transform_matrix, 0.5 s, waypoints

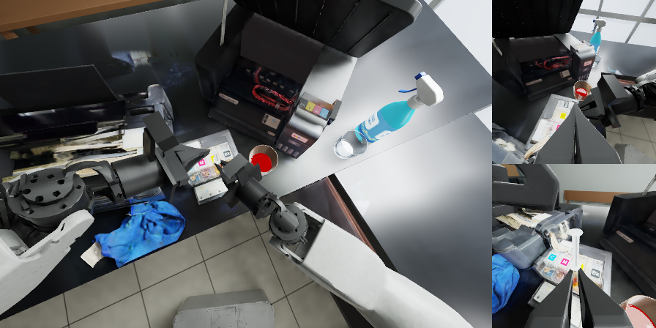R 728 -28 93, 71 61 -36, 65 -76 0, 8. L 723 -3 191, 42 -80 -44, -86 -50 9, 0. Base. Camera 598 -46 535, 28 -10 -96, -7 -99 8
right matrix: 0.276 0.649 0.708 0.728 0.232 -0.760 0.606 -0.028 0.933 -0.003 -0.361 0.093; gripper: 0.008
left matrix: 0.288 -0.862 0.418 0.723 -0.338 -0.500 -0.798 -0.003 0.896 0.089 -0.435 0.191; gripper: 0.000
base: 0.000 0.000 0.000

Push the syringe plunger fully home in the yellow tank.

right matrix: 0.276 0.655 0.704 0.725 0.231 -0.756 0.612 -0.027 0.933 -0.006 -0.360 0.083; gripper: 0.000
left matrix: 0.289 -0.863 0.415 0.726 -0.338 -0.498 -0.799 -0.008 0.896 0.090 -0.435 0.187; gripper: 0.001
